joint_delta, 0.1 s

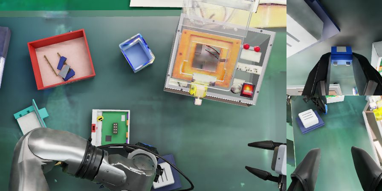R joints 37 -81 -18 3 49 -28 73, 153 -240 136, 20 80 -57, 97 -24 0, 40. L joints -73 20 -103 -15 56 9 -74, 173 -33 18, 32 -11 -94, 33 94 0, 26. Camera 169 -15 859, 15 -2 -99, -1 -100 1

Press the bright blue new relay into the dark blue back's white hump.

R500500500500500500500499 L465541558479414468512474
